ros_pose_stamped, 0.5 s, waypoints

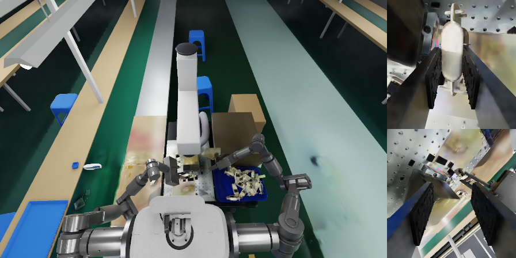R 418 -180 213, 3 66 -75, -61 61 52, 37. L 425 9 89, 14 -52 -84, -99 -12 -9, 19. Camera -119 -42 1262, 63 -2 -78, -3 -100 0
right_pose: {position: {x: 0.4184, y: -0.1798, z: 0.2125}, orientation: {x: -0.294, y: 0.887, z: 0.333, w: 0.127}}
right_gripper: {position: 0.0372}
left_pose: {position: {x: 0.4249, y: 0.0092, z: 0.0887}, orientation: {x: 0.710, y: -0.645, z: 0.239, w: 0.152}}
left_gripper: {position: 0.0193}

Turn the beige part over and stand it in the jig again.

right_pose: {position: {x: 0.4183, y: -0.1811, z: 0.2118}, orientation: {x: -0.291, y: 0.888, z: 0.333, w: 0.128}}
right_gripper: {position: 0.0375}
left_pose: {position: {x: 0.4332, y: -0.0157, z: 0.0631}, orientation: {x: 0.702, y: -0.677, z: 0.219, w: -0.029}}
left_gripper: {position: 0.0161}
